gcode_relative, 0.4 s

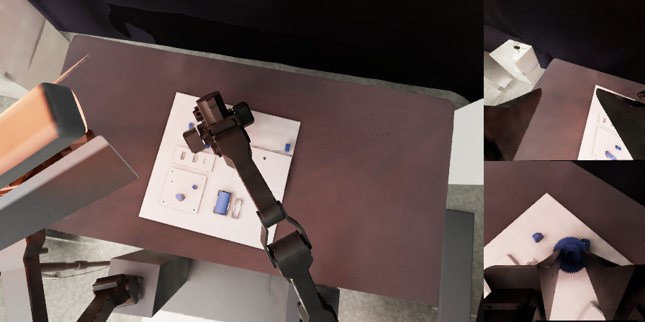R 480 81 52, 41 29 -86, 59 -81 1, 30. L 351 363 302, 74 23 -63, 31 -95 2, 86. Camera 221 -38 965, 17 3 -98, 13 -99 -1

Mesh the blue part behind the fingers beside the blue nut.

T1 G91 G1 X2.1 Y0.2 Z-10.0 A0.1 B-0.1 C-0.1 S23.2
